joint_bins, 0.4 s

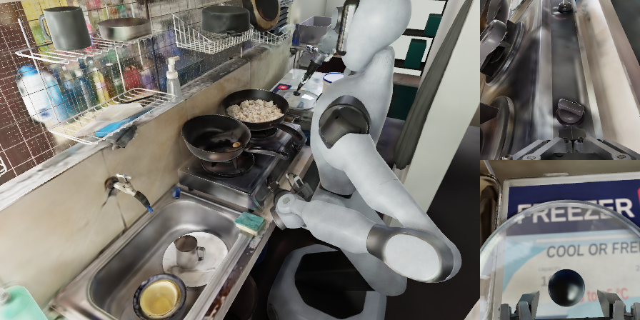R joints -100 -39 -14 61 125 -9 -54, 392 -753 321, 41 0 -91, -1 -100 0, 64. L joints 128 -49 -46 -137 36 -27 19, 212 91 249, 47 -77 -44, -65 3 -76, 0. Camera -82 953 998, 37 -73 -57, -89 -46 0

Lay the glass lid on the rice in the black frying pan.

125 129 131 127 128 129 130 183 128 128 128 128 128 128 128 0
